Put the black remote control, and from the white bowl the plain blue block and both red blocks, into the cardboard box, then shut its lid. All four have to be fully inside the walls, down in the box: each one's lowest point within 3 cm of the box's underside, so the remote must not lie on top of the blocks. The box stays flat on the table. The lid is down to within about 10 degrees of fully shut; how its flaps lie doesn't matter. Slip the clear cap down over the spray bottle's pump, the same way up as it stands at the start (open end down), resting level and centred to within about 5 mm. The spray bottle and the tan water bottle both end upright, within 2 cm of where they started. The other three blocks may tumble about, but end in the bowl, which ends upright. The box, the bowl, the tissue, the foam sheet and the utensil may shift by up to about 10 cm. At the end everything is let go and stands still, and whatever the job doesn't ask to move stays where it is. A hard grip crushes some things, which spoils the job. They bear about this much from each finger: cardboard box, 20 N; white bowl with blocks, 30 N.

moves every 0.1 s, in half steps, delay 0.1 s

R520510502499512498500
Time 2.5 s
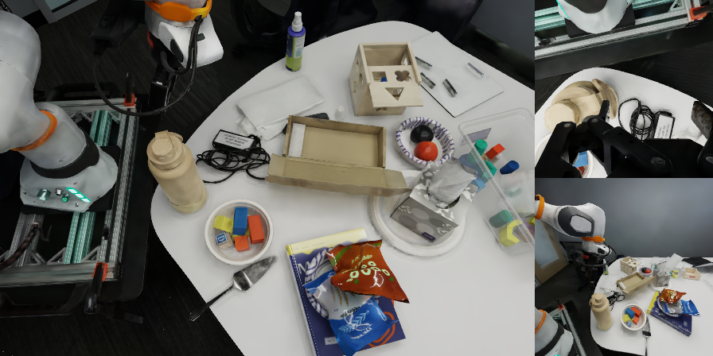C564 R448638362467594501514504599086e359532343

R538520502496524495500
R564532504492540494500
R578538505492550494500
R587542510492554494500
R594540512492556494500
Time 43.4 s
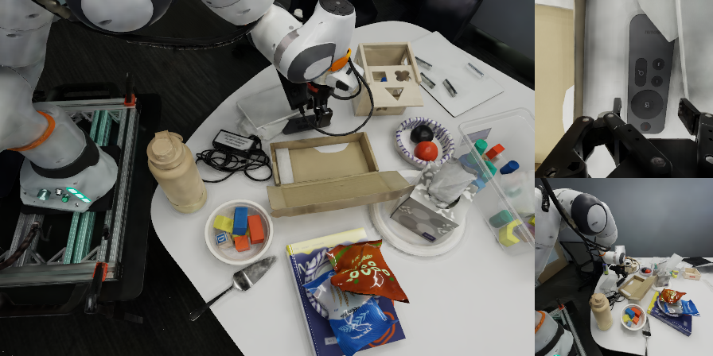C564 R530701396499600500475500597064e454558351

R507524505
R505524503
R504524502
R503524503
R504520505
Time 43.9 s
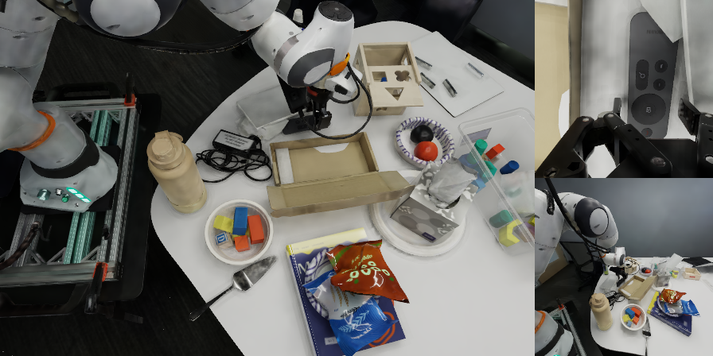C564 R530704396499600500475500597064e456560352

R504514505
R505510503
R505510503
R505510503
R505508503
R503506503
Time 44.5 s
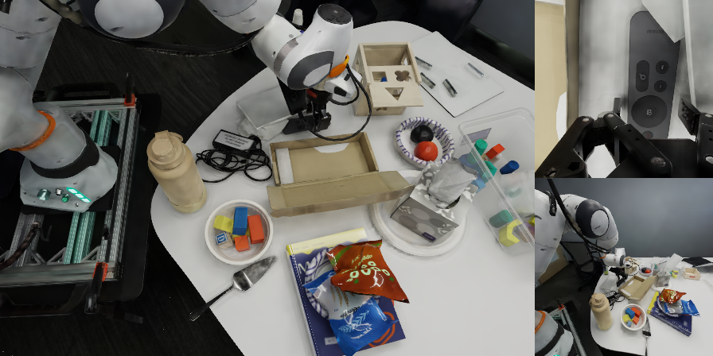C564 R530705396500600500475500597064e456561352

R503504500
hold
hold
hold
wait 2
R498498501500500500460
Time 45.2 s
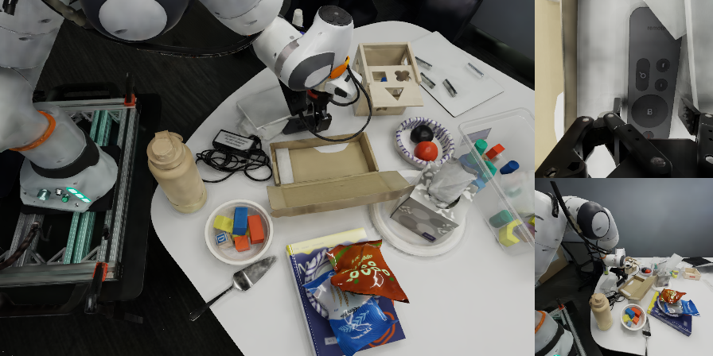C564 R531706396500600500475500597064e457562352

R498498501500500500460
R498498501500500500460
R498498501500500500460
R498498501500500500460
R497498500500500500460
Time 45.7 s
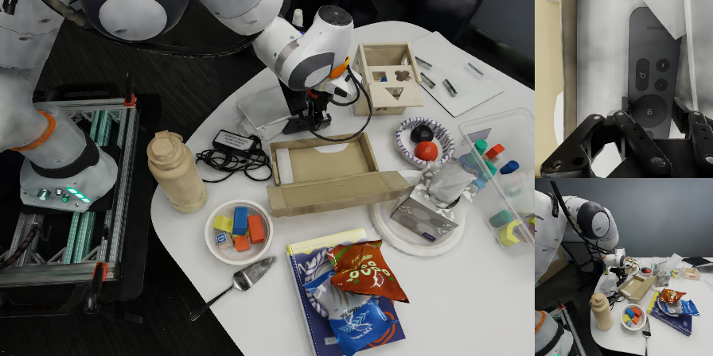C564 R531706396500600500475500597048e457562352

R497498500500500500460
R497498500
R497498500
R499498498
R499498498
R517488498
R537480497
R537440497
R529404497
R513382473
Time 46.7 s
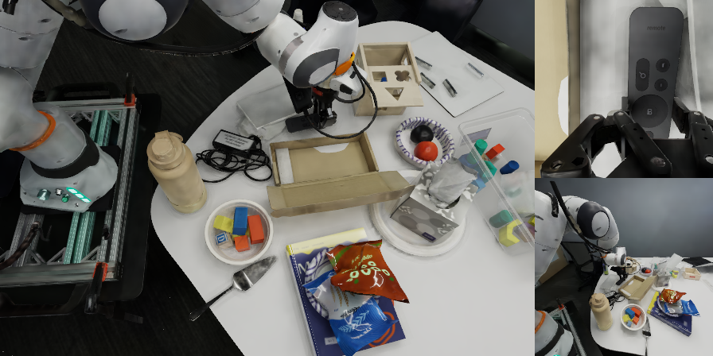C564 R535703396502600500476501597048e456561352

R501370452500502506490
R496404425501502507490
R487444405502502509490
R479480402502502509490
R478500400503502510490
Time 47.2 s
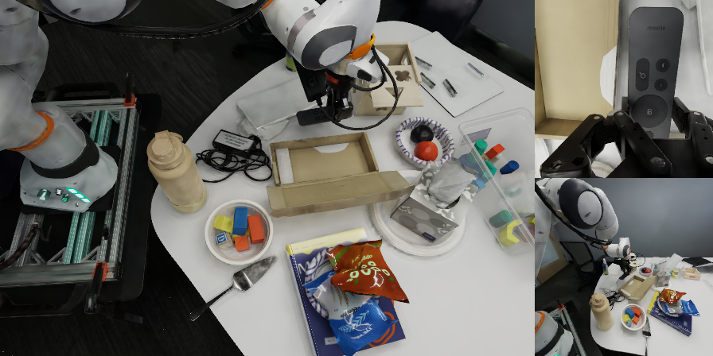C564 R541685386504600498480503598048e450553348

R481506403505500509490
R486504410505500506490
R489522420504500505490
R491538431
R491550447505500503490
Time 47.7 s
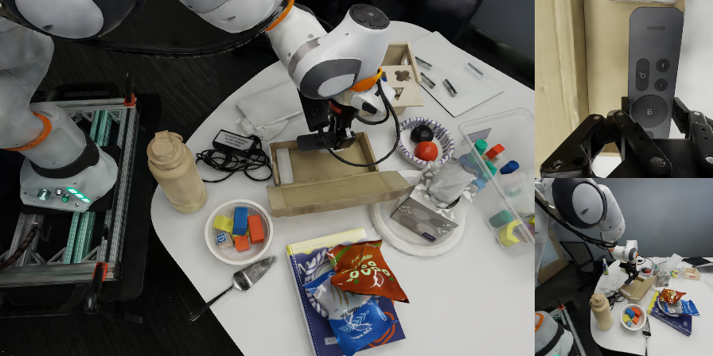C564 R540689366501600497484503599048e450553341

R492542470505498503490
R494548487507496502490
R497546497506496500490
R497546500506494500490
R499544498504494502490
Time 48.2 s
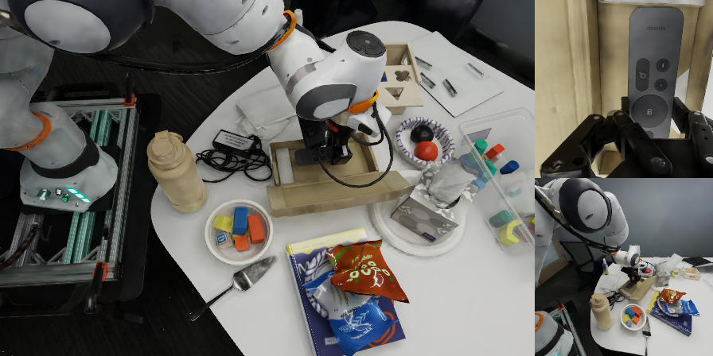C564 R539697363500600499485501599048e452555340

R500538497503494500490
R503532497501494502490
R506526498500494500490
R507524499500494500490
R509524498500494500490
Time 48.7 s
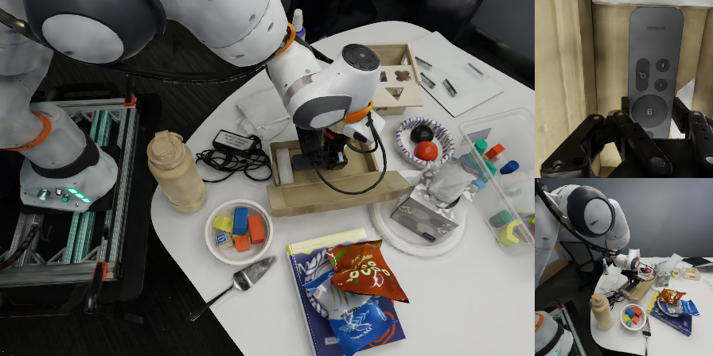C564 R538702363500600499485501599048e454558339

R509524498
R510520497
R511514498
R511510498
R511508498
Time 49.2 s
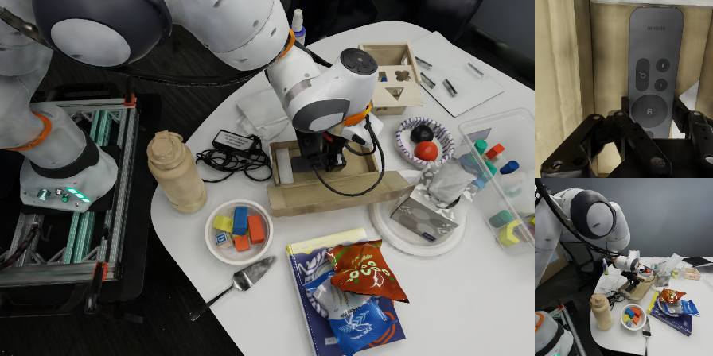C564 R538704363500600499485501599048e456559340

R510508497
R510508497
R509508498
R506506498
R504502499
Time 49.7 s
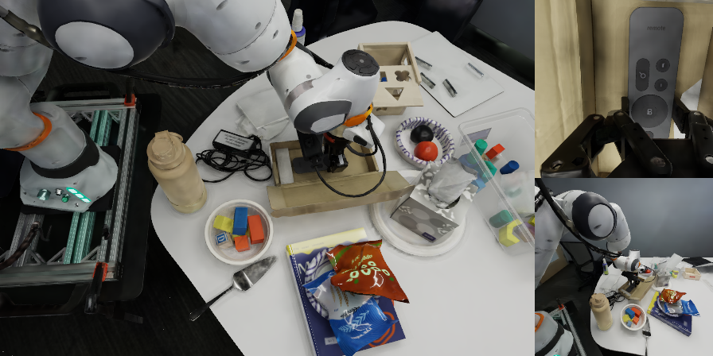C564 R539705363500600499484501599048e456560340

R500500500
hold
hold
hold
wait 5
R497498500500500500514
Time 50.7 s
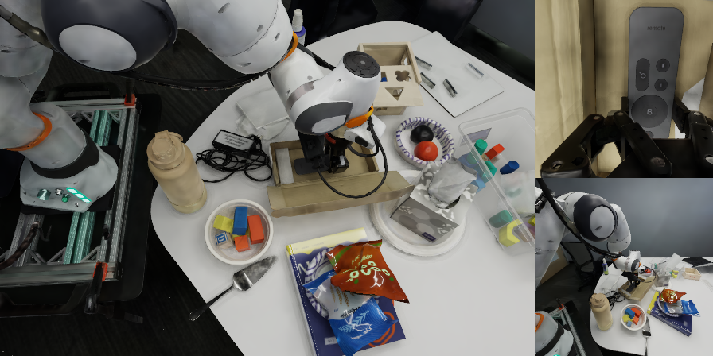C564 R540705363500600499483501598048e456561340

R497498500500500500512
R497498500500500500512
R497498500500500500506
hold
hold
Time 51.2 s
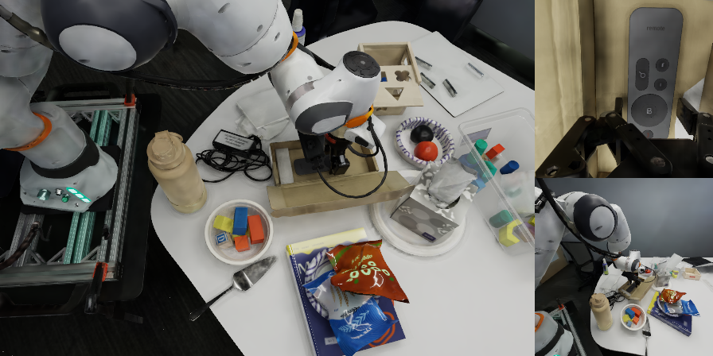C564 R540705363500600499483501598061e455559340

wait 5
R497462500
R497424500
R482386489501492502500
R462362477503482503500
R439380460503470503489
R422408446503462503489
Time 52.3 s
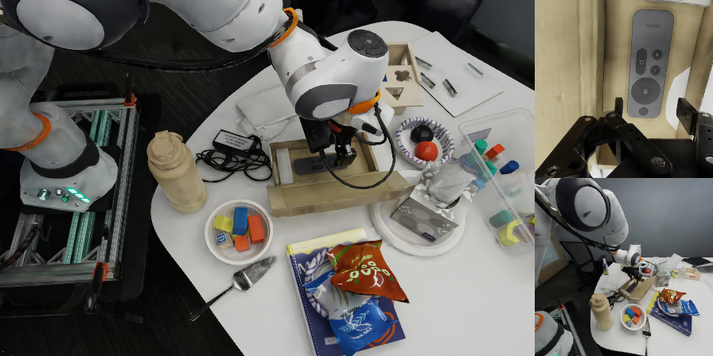C564 R540691361502600500477500597059e450553339

R423444450501466504493
R420460450501464504500
R421464454503460503500
R435468464504466502500
R436462460504464499500
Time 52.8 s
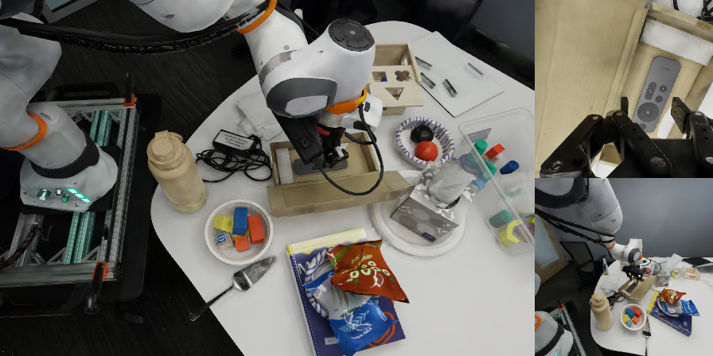C564 R528680351500600500455500589050e436541336

R437458457504460499500
R448462463503466497500
R445458457503464497500
R441456456503460497500
R449462462503466497500
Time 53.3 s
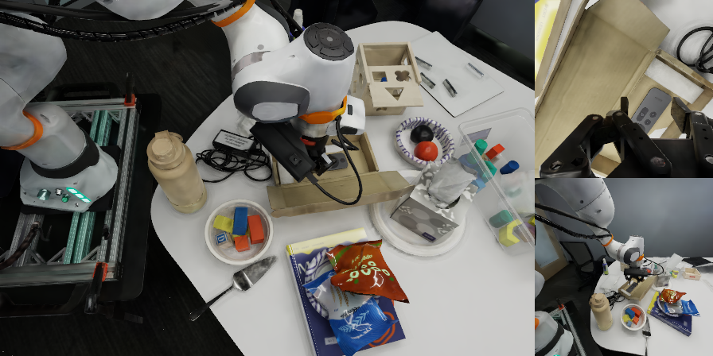C564 R516673342499600503433497574050e424534336

R442458457503464497500
R438456455502460499500
R446460462502464499500
R441462456500462500500
R436464452500458500500
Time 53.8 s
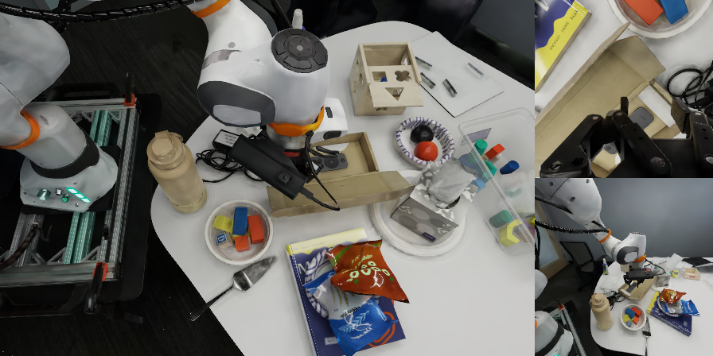C564 R507667334500600505418498557050e413530340

R446472462500466500500
R441480453502464499500
R436486450502458499500
R447492456503466500500
R443500452501464502500
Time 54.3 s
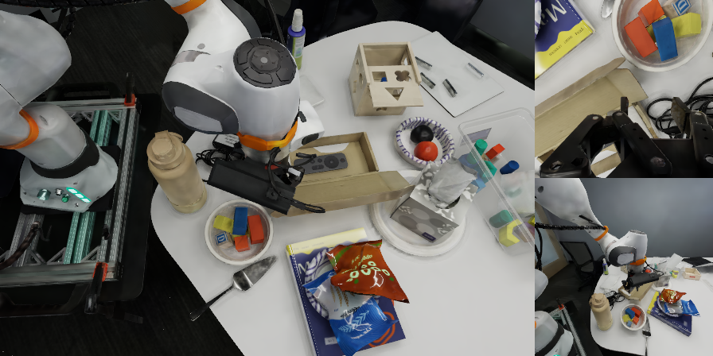C564 R497664326500600505407498537050e405528344

R441508450501460502500
R451508458503466500500
R452524457503466500500
R454536455502466499500
R459542459502468499500
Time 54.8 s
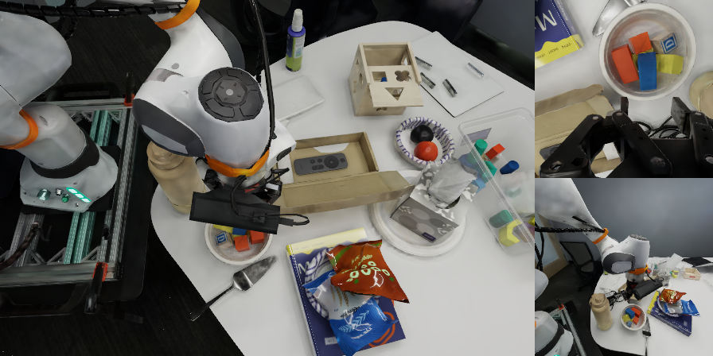C564 R486667317498600506401497515050e402527345

R474550470500478497500
R492554481500486497500
R505556490502492499500
R510552494502494499500
R512546492
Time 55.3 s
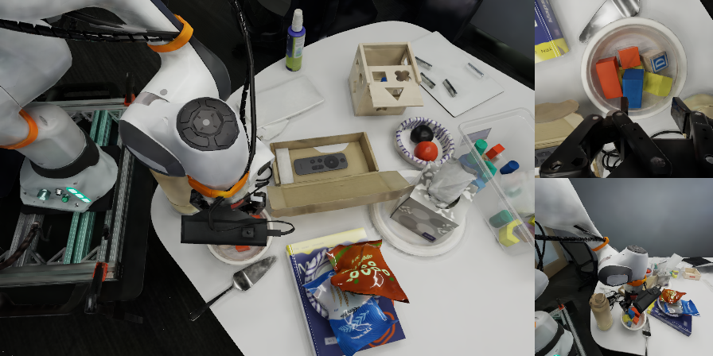C564 R480676314498600507400498504050e404527342

R513538491
R512534490
R512530490
R512530490
R511530491
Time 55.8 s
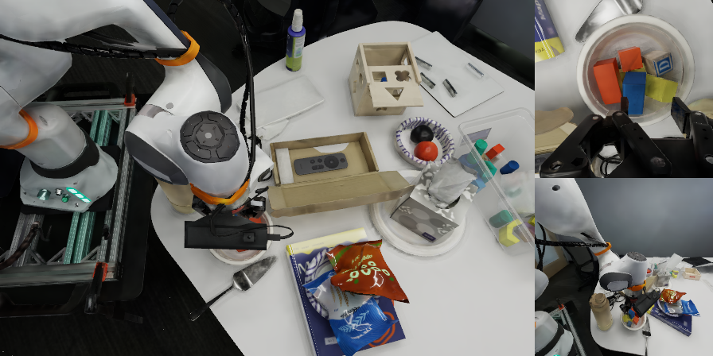C564 R480680314498600507400498503050e408528339

R511526491
R511520491
R512514490
R513510491
R513508491
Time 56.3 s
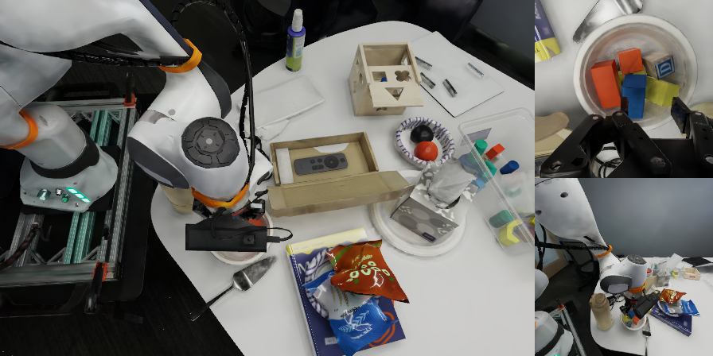C564 R480683314498600507400498503050e411529337

R512508492
R512506495
R511504498
R511500501
R508498503
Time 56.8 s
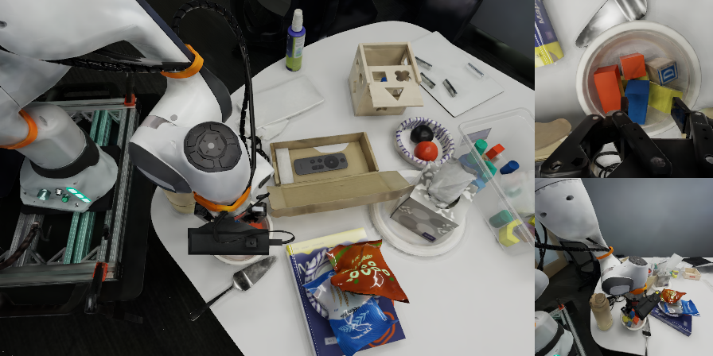C564 R481684312498600507400498502050e412530335

R504498505
R498498504
R497498503
R496498501
R494498500
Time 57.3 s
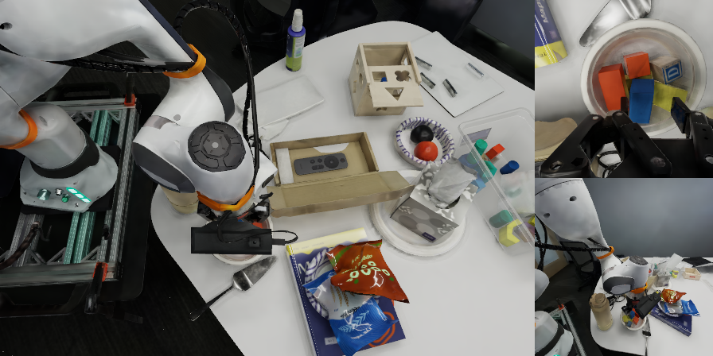C564 R482684313499600507400498502050e413530335

R494498500
R496498501
R496498501
R496498501
R496498501
R501500502499496498491
R507504502498494494491
R510512502498496494494
R513520500499496496500
R510522499
R508526501
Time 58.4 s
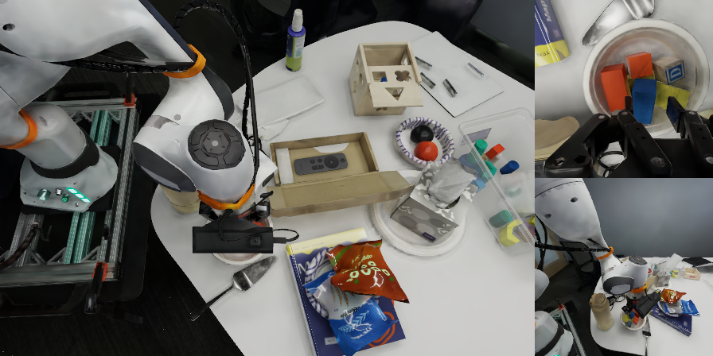C564 R482685313499600506400499501041e414530334

R509526498
R509528498
R509526498
R507524496
R505522496
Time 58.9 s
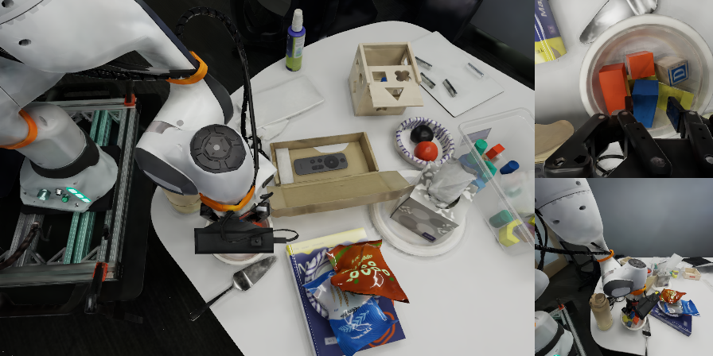C564 R482688314499600507400499500041e416531332

R506518495
R506514495
R506510492
R506508492
R506508492
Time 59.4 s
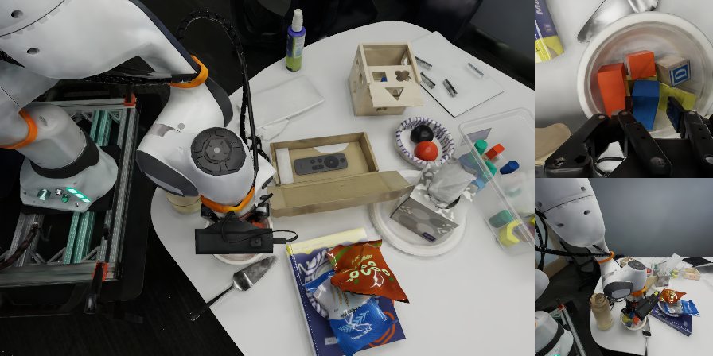C564 R482689314499600507400499500041e417532331

R506508495
R504506499
R504504502
R505500503
R504498502
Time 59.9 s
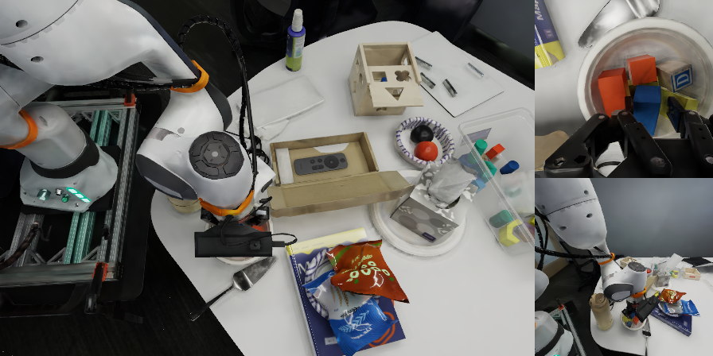C564 R482690313500600506400500500041e418533330

R504498502
R502498499
hold
hold
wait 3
R498498501500500500460
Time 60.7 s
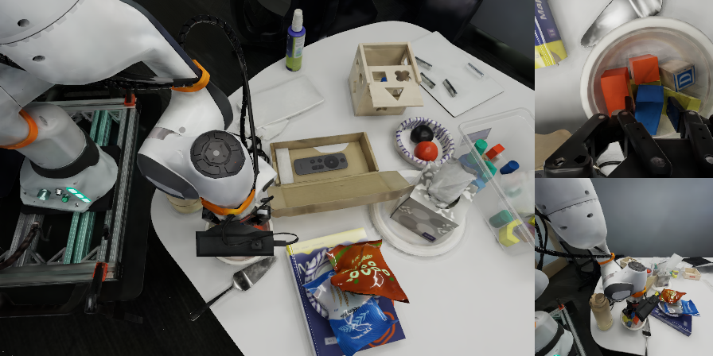C564 R483690313501600506400501500041e419533330

R498498501500500500460
R498498501500500500462
R498498501500500500469
R498498501500500500470
R498500501500500500470
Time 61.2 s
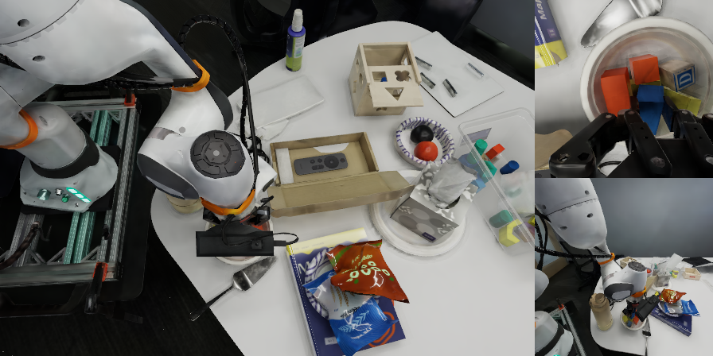C564 R483690313501600506400501500030e418532331

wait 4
R497482500
R494466500
R496430498
R496400498
R510380512500508497490
R525372523500518494490
R541396544501530492490
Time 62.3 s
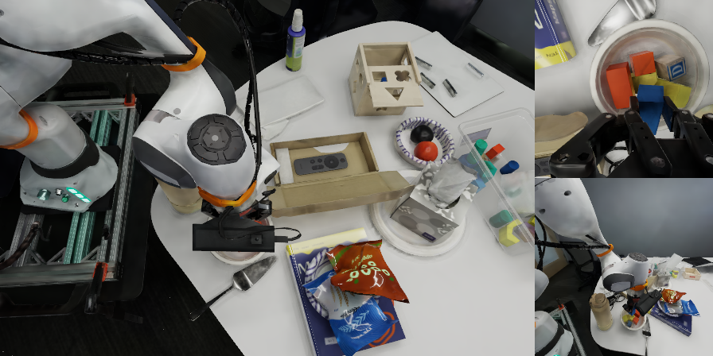C564 R485676313502600506400501505030e409529338

R552424561502540490490
R557452570505546490490
R560468573507550489490
R566480568507552489490
R572488565505552488490
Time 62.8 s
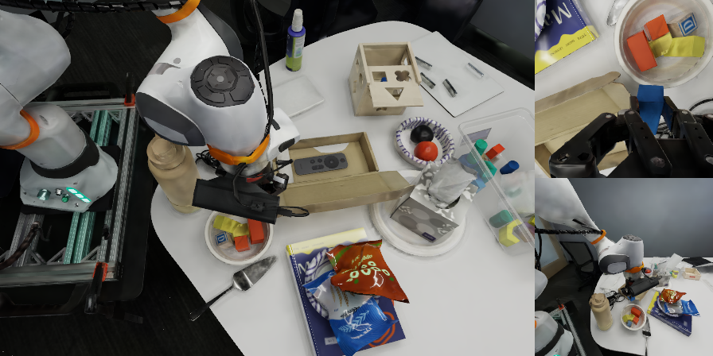C564 R494666324509599505405507530030e402527346

R576500564505552488490
R579512564505552488490
R580524563505552488490
R582532562505552488490
R583536563507552486490
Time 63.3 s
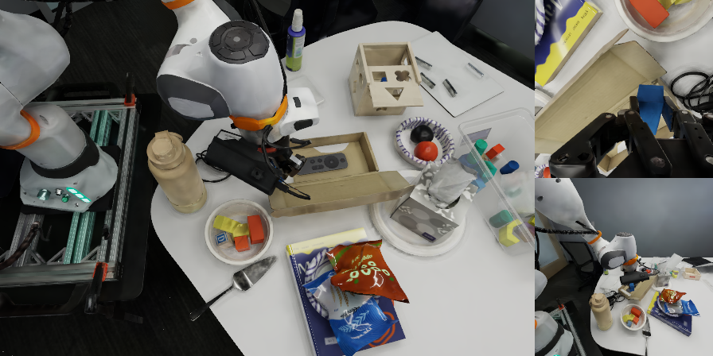C564 R507666337518598501423514562030e408528345

R584536565508552488490
R584536568510552487490
R586536566510552487490
R586538563508552488490
R587538562508552488490
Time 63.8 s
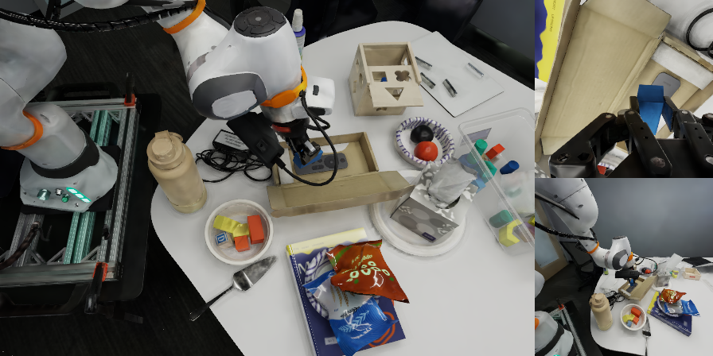C564 R519671348525597496446517582030e419532341

R589538561507552489490
R589538561505552488490
R578556551504544489490
R567574538502538493490
R555580524499530496490
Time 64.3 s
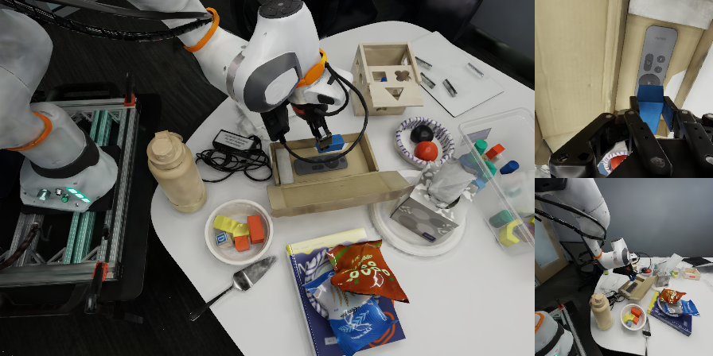C564 R532678361531595491478516596030e433539344

R540580510499518498490
R531572502499510498490
R523562496
R520550496
R516542497
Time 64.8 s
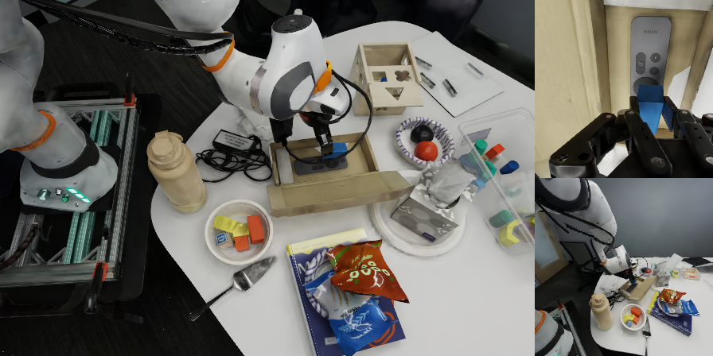C564 R535690363530595488487517598030e443546347

R514534498
R513530500
R513528500
R511528501
R511528501
